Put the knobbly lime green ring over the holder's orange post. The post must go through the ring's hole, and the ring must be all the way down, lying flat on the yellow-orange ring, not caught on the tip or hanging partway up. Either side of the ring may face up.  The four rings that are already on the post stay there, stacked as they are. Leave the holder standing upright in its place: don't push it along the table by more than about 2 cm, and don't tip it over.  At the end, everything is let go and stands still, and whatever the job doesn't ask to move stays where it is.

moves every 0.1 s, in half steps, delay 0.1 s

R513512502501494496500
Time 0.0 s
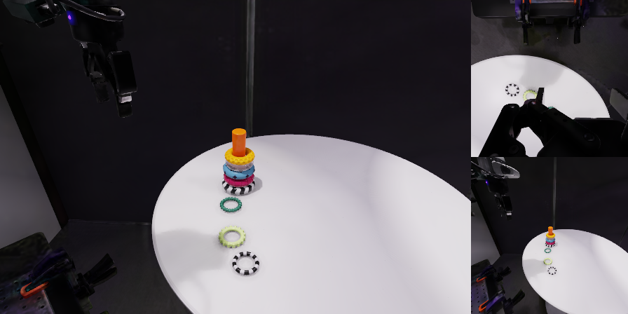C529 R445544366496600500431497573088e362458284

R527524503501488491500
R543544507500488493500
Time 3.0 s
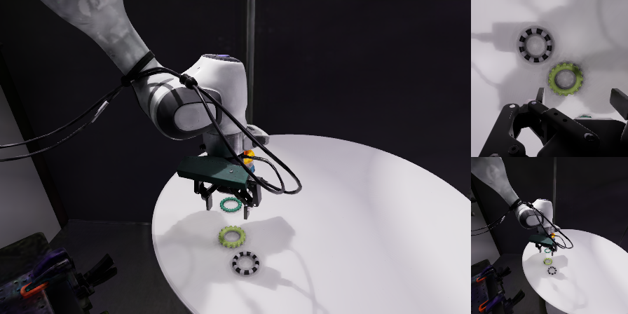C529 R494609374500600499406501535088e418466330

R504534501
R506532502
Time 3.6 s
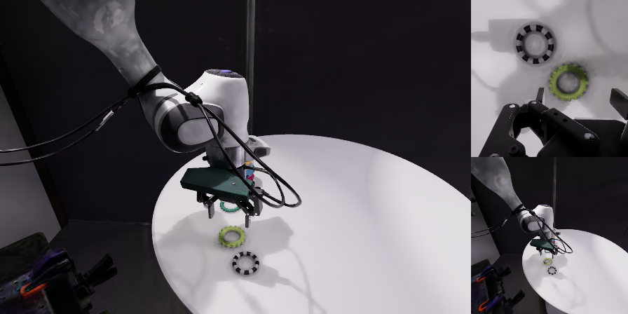C529 R495616374500600499406500535088e422469333

R503516502
R503516502
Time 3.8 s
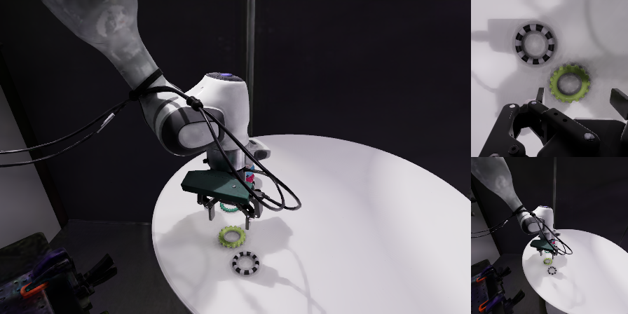C529 R495617374500600499406500535088e423470334

R503508502
R503502502
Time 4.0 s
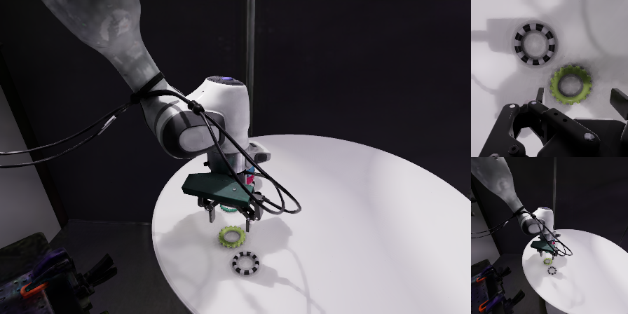C529 R495619374500600499406500535088e423471335

hold
hold
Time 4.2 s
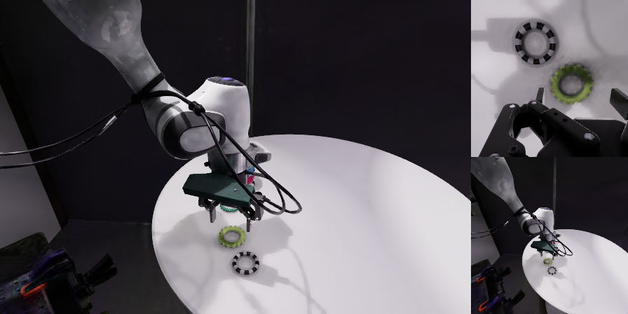C529 R495619374500600499406501535088e424471335

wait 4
R502510501
R503520502
R503528502
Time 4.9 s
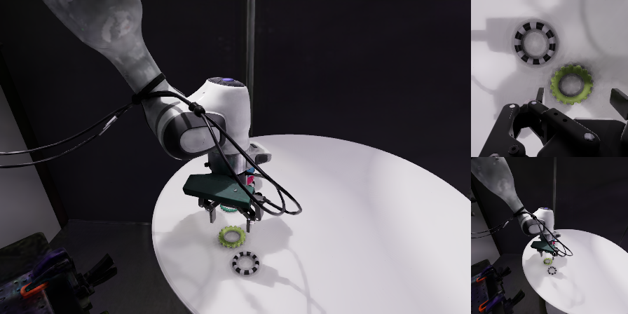C529 R495620374500600499406500535088e424472335

R503526502
R502518501
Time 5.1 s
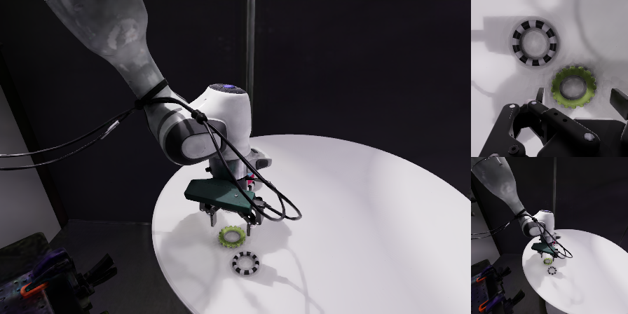C529 R496623374500600499406500535088e426473336

R502514501
R502514501
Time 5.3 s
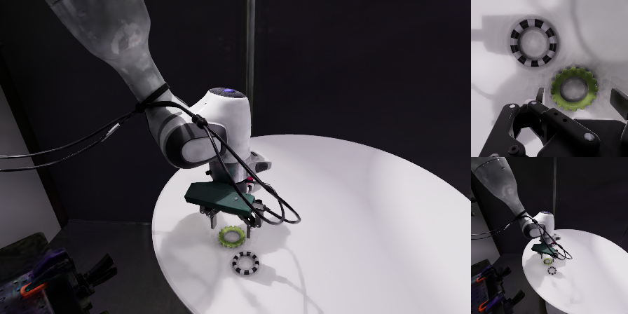C529 R496624374500600499406500535088e427474337

R502516501
R502514501
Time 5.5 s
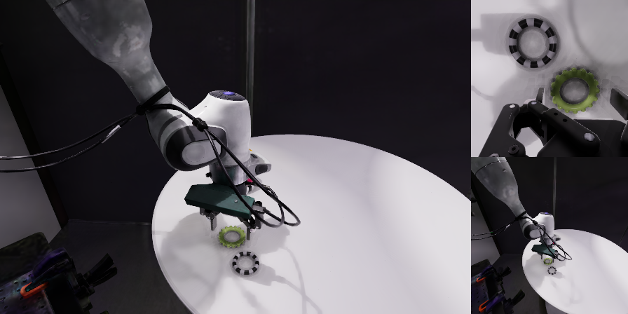C529 R495626374500600499406500535088e427475337

R502510501
R502506501
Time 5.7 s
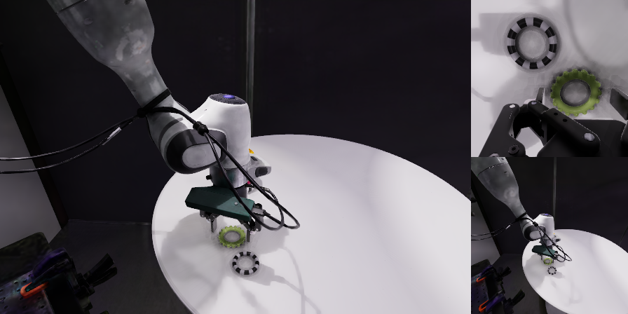C529 R495627374500600499406500535088e428476338

R502504501500500500462
R502504501500500500462
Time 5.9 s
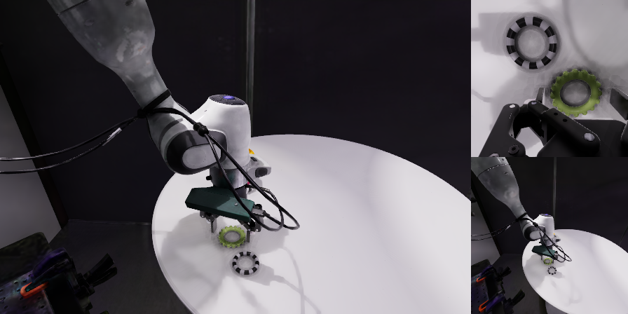C529 R496628374500600499406500535086e428476338

R502502501500500500466
R502502501500500500476
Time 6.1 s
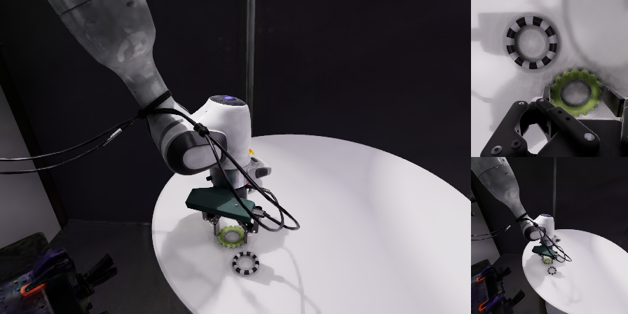C529 R496628374500600499406500535070e428476338

R500502500500500500484
R500502500500500500484
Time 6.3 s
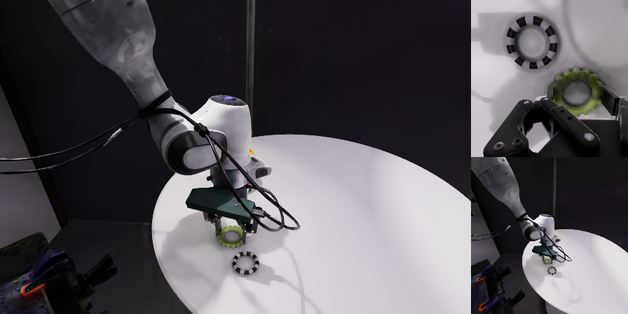C529 R496628375500600499406500535066e428476338

R500482500500500500484
R501464503
R501428510
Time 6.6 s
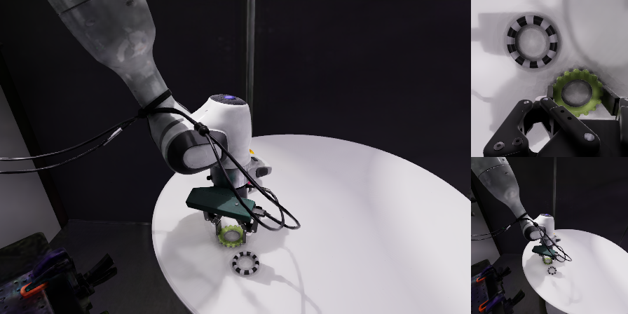C529 R496626375500600500406500535066e428475337

R500412514
R500400529
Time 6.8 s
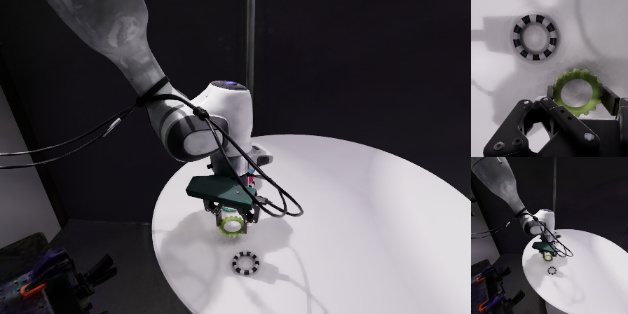C529 R496618376500600500406500535066e424472335

R502398537
R505400551
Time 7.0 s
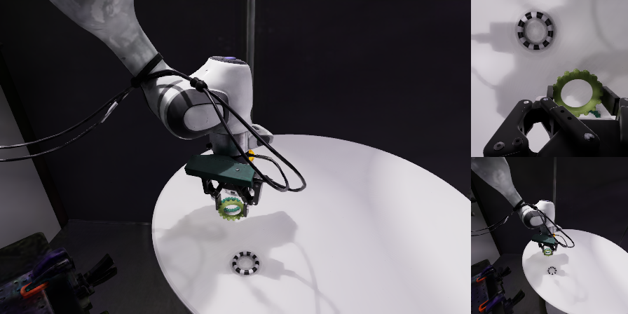C529 R496608380500600500406500535066e420468332

R506402557
R508412565
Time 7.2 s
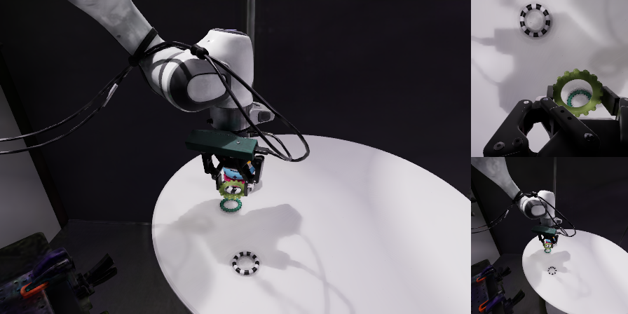C529 R497597386500600500406500535066e416465331

R509416570
R509424580
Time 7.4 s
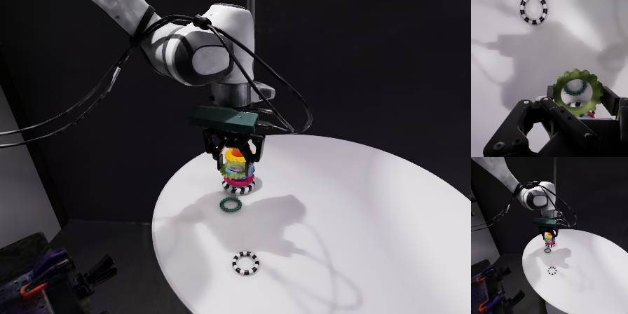C529 R498588393500600500406500535066e414465331

R510430588
R511454579
